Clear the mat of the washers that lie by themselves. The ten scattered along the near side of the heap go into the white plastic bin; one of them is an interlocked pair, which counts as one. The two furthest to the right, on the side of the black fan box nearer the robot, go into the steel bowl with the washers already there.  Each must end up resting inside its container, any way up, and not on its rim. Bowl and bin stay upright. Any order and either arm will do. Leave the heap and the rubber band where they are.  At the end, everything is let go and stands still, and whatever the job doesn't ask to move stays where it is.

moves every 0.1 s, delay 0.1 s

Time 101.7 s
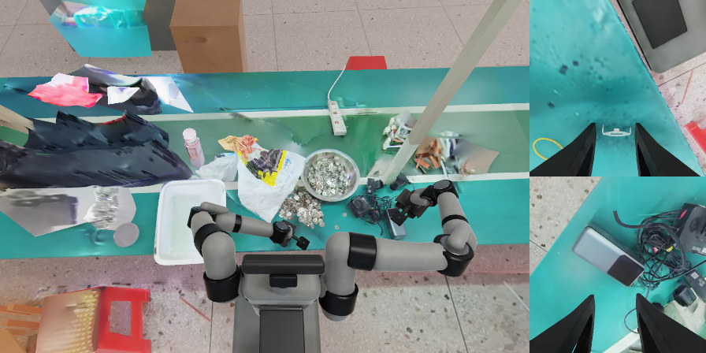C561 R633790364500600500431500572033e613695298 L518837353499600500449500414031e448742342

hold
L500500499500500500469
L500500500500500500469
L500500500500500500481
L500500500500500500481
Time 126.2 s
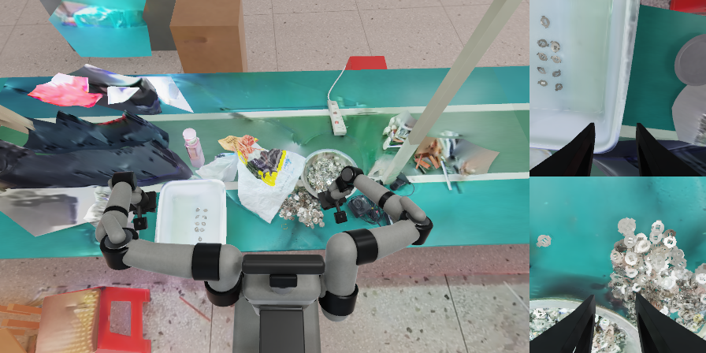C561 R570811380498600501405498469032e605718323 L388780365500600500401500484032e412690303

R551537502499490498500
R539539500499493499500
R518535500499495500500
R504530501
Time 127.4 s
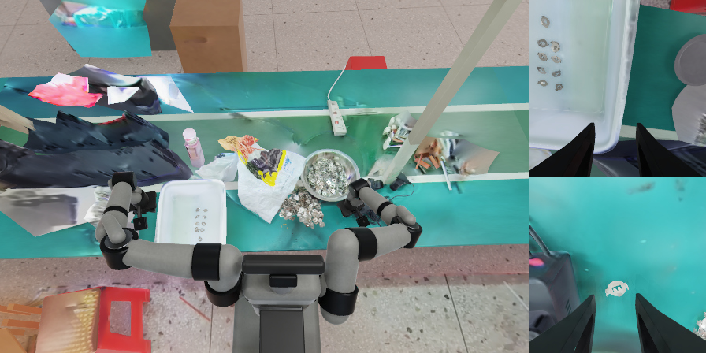C561 R589831381501600499409501458032e603729324 L388780365500600500401500484032e412690303

R498499501
hold
hold
hold
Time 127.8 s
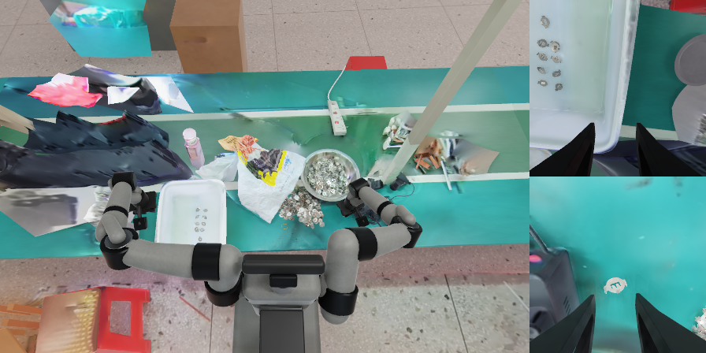C561 R589831381501600499409500458032e603729324 L388780365500600500401500484032e412690303

R500508501
R500515502501499500500
R499517501
R500516497e491501508
R500510497e492496509
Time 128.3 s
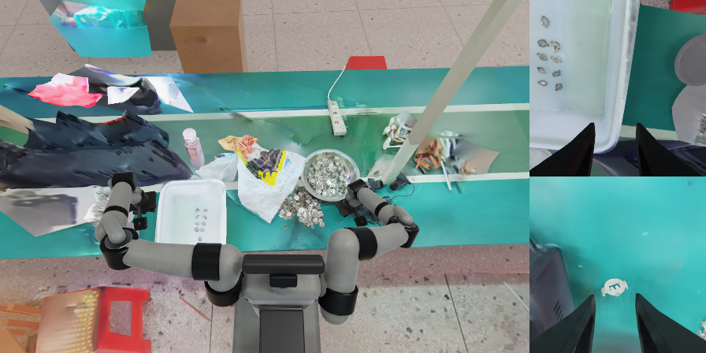C561 R588837382500600501410501457032e602731326 L388780365500600500401500484032e412690303

R499502500
hold
hold
R501501500
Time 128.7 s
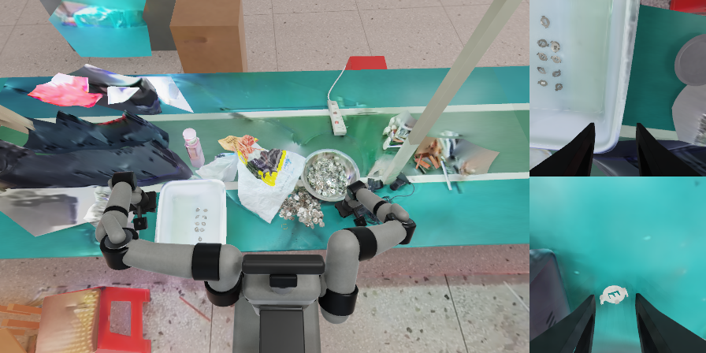C561 R588837382500600501410501457032e600730327 L388780365500600500401500484032e412690303

R501501500
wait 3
R502501497
R503501494
R502500495
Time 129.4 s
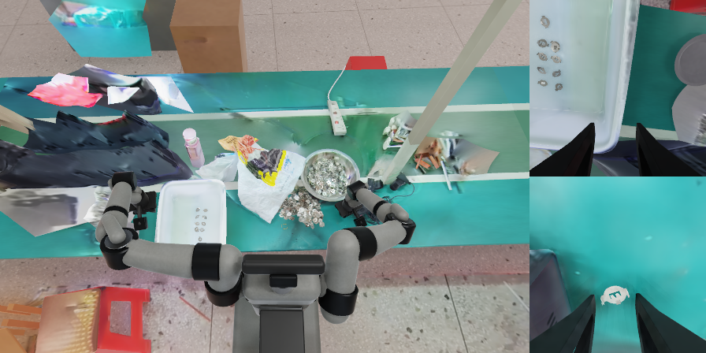C561 R588837382500600501410501457032e600730327 L388780365500600500401500484032e412690303

R502500496e499496501
Re498497502
hold
hold
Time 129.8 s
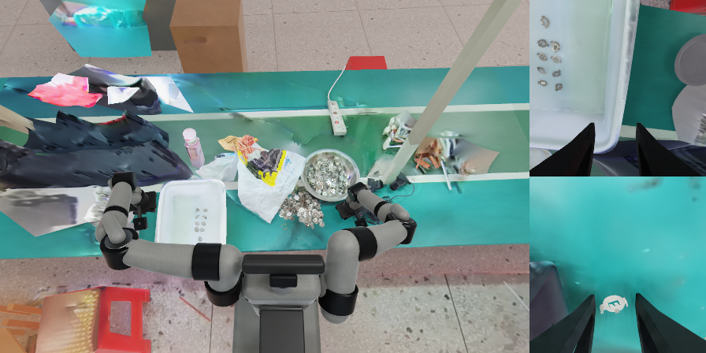C561 R588837380500600501410500457033e600729327 L388780365500600500401500484032e412690303

hold
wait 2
R500500501500500500467
R500500501500500500467
R500500501500500500481
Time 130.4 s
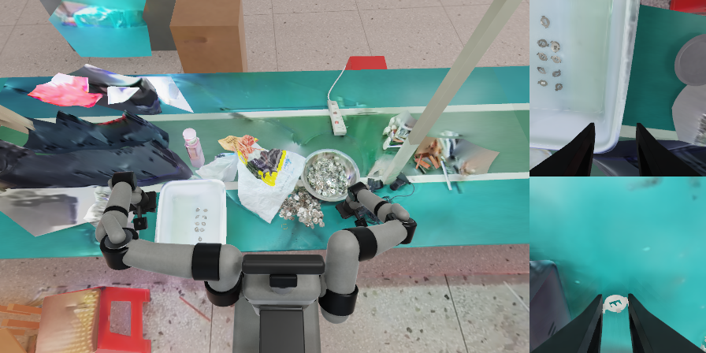C561 R588837381500600501410500457021e600728327 L388780365500600500401500484032e412690303

R500500500500500500480
R501500500500500499480
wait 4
R499490500
R499479500
R493465493500503501490
R488458485499506501490
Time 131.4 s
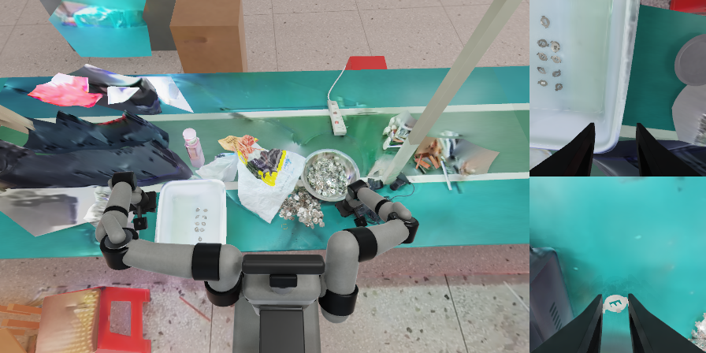C561 R586830381499600501409500459021e602723325 L388780365500600500401500484032e412690303

R470459474498509502490
R457463470499512502490
R445470469498514503490
R442475475498516503490
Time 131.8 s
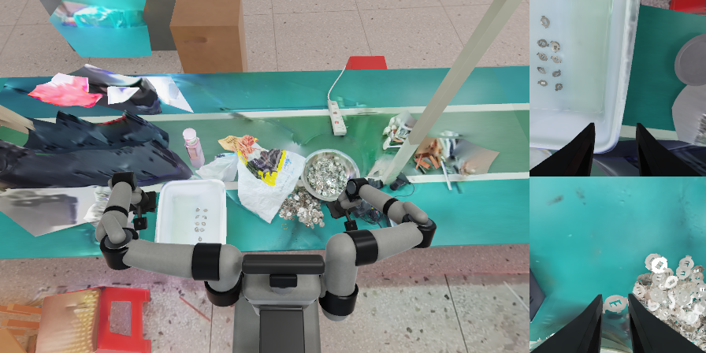C561 R567815369495600499403495475021e606713320 L388780365500600500401500484032e412690303

R439478480499517503490
R436480481499518504490
R434483482498520505490
R432486484498521505490
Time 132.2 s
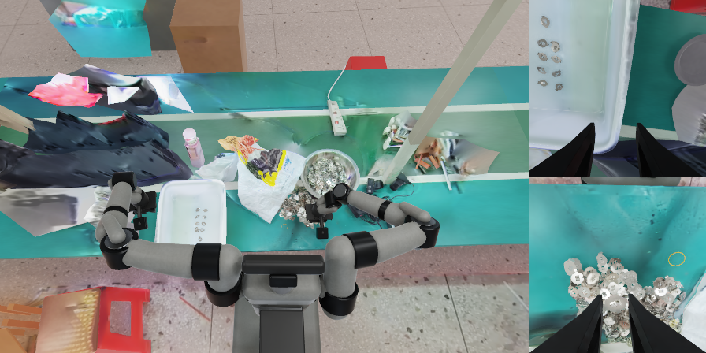C561 R542807362489599499401489504021e606711320 L388780365500600500401500484032e412690303

R428488486497520506490
R427489486497520507490
R426493485497521506490
R425494484496522507490
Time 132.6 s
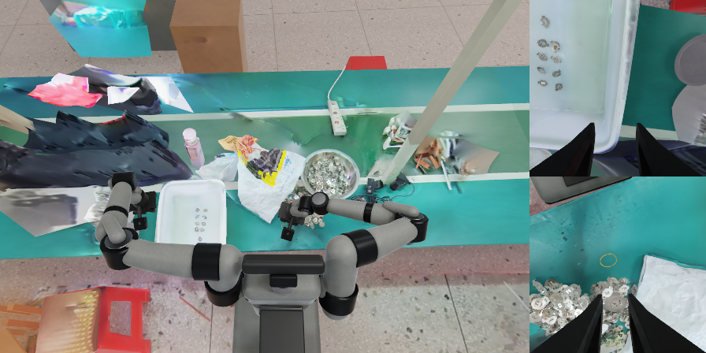C561 R513802360482598503409482536021e599719327 L388780365500600500401500484032e412690303

R422494485496521508490
R422496487496521507490e449541532
R421498489497520507490e438542529
R422499493497520507490
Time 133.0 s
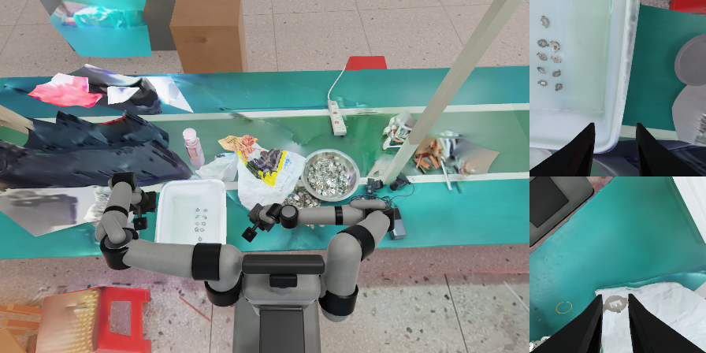C561 R483800357474596507427476564021e581735338 L388780365500600500401500484032e412690303

R422502493497519507490
R421504493498518506490
R422509495498517506490
R422512496498516507490
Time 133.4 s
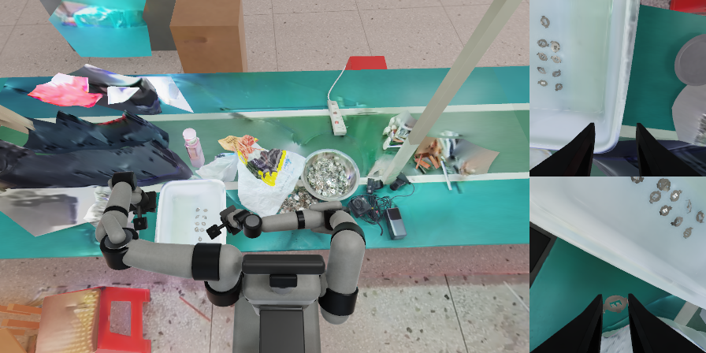C561 R454804357470595511450475583021e552750341 L388780365500600500401500484032e412690303

R430525498499515506490
R436536497499514505490
R455543497498511504490
R470544497498508504490
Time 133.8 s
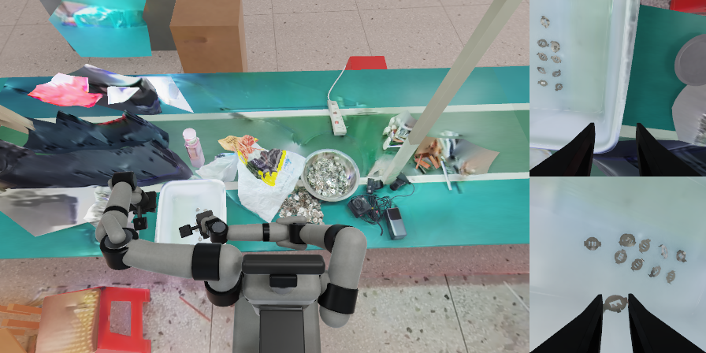C561 R430819358468593516469474591021e528759332 L388780365500600500401500484032e412690303

R483536500499506503490
R488528501500504502490
R491516501
R492507501
